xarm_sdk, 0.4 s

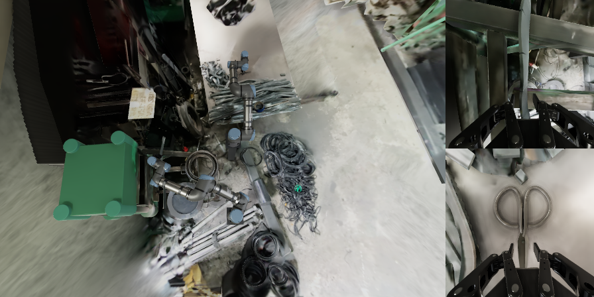R -126 -1235 19, 0 0 -100, 16 -99 0, 50. L 717 -74 109, 0 0 -100, -99 -12 0, 46. Camera 119 366 2182, 0 -29 -96, -100 1 0
right.set_servo_cartesian([-126.1, -1234.6, 19.0, -179.9, 0.0, 9.1])
right.set_gripper_position(489)
left.set_servo_cartesian([717.2, -73.8, 109.4, 179.9, -0.2, -82.8])
left.set_gripper_position(448)

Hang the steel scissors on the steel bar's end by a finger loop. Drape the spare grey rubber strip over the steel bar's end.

right.set_servo_cartesian([-126.0, -1235.1, 17.9, -180.1, 0.0, 9.1])
right.set_gripper_position(2)
left.set_servo_cartesian([716.3, -74.7, 106.5, 179.9, -0.2, -83.0])
left.set_gripper_position(2)
